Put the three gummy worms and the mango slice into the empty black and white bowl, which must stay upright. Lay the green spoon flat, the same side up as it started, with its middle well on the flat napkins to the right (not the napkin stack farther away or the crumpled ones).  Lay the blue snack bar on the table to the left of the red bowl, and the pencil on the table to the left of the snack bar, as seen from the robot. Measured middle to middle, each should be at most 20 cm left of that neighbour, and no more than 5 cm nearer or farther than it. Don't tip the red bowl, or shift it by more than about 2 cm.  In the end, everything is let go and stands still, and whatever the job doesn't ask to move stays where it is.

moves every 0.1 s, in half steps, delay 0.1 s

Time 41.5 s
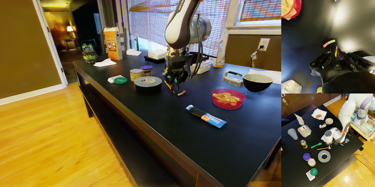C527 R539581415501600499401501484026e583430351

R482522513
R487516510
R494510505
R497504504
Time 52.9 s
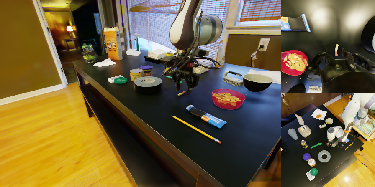C527 R547581406501600498437502578060e581426344

R494514516505502502489
R494514516504502500489
R495514513504502500482
R496510511503502501491
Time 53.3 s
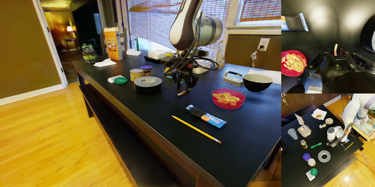C527 R547582407500600499437501578048e581426344

R498506505502502499483
R499502503500502500491
R501498502500500500462
R501496502500500500470
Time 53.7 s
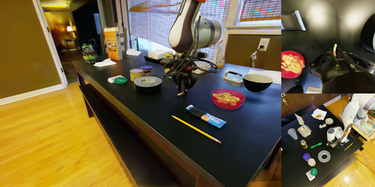C527 R547583408500600500437500578029e580428345

R502496499500500500472
R502498499500500500482
R503498496500500500488
R503498496500500500488
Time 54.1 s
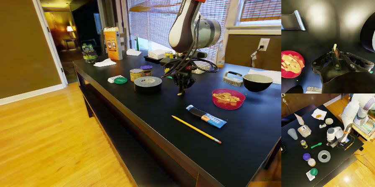C527 R547583408500600500438500578012e580427345

R503498496500500500488
R501498497
R503498496
R501498497
R503498496
R503498496
R504498498
R504498498
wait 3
R504476498
R505454497
R537432498500504500490
R570416498499506498490
R618410493498492496490
R649408488496478497490
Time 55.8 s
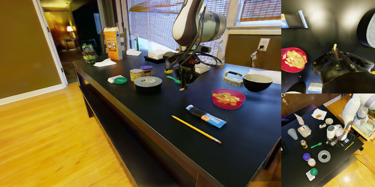C527 R551576410499600502440497580012e585422343

R669412483495452498490
R675416482495432498490
R670422480495416498490
R659428481495408498490
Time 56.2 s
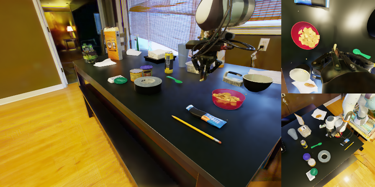C527 R575565411500600502424498565012e599412339

R648432481496404500490
R643436484497402499490
R648440486497404499490
R652444486497406499490
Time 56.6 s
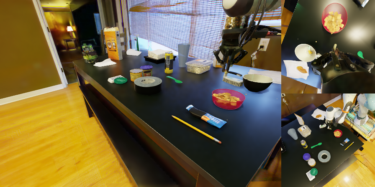C527 R598557410500600502403499525012e613405334

R660464487497420499490
R661484491497432499490
R640526492496450500490
R616564494496466500490
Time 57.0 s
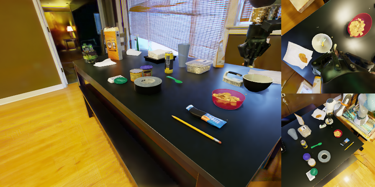C527 R622552408499600502401500487012e623402330

R573590501497480499490
R546608509498490496490
R522604514497494495490
R511592519498494496490
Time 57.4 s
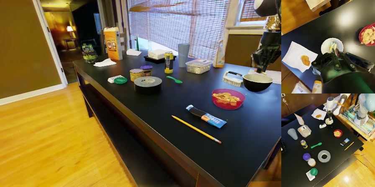C527 R634562405498600501402498479012e623405337

R508570527
R509554529
R509534529
R506522528
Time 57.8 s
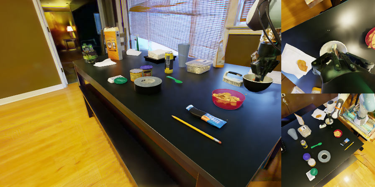C527 R634571405499600500403499478012e621411346

R506514526
R506510526
R505508524
R507508523
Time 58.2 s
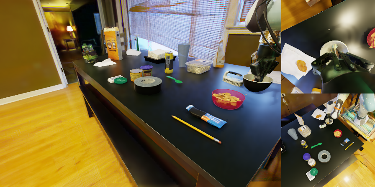C527 R634572405499600500403499477012e620412348

R505510520
R504510514
R503508505
hold
